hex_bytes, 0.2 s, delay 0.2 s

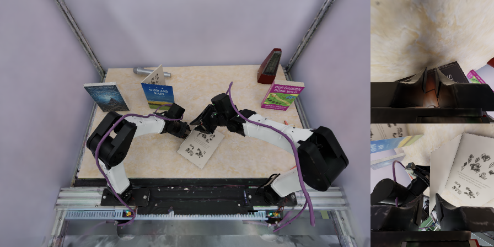R 19 720 390, -58 70 42, 58 72 -39, 29. L -23 846 418, 24 91 34, 41 -41 81, 20. Camera 863, -3 87 48, 100 4 0

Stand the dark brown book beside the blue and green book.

80D7427D17D88017FEFFF8B07CE77C7F782479D3FD
